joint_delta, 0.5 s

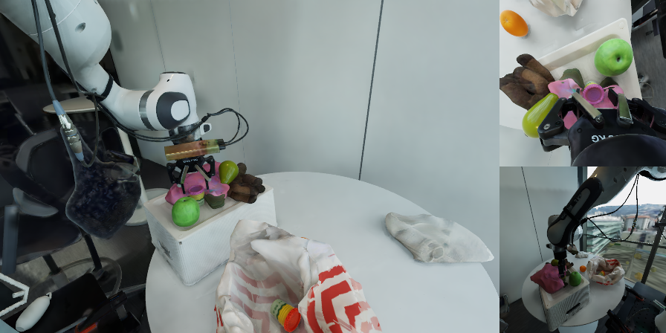R joints 15 16 9 -122 -4 138 -36, 520 235 211, -2 -1 -100, -89 46 1, 70. Camera 196 -383 596, 61 67 -43, 71 -70 -8

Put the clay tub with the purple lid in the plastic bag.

R499521498498495533503442
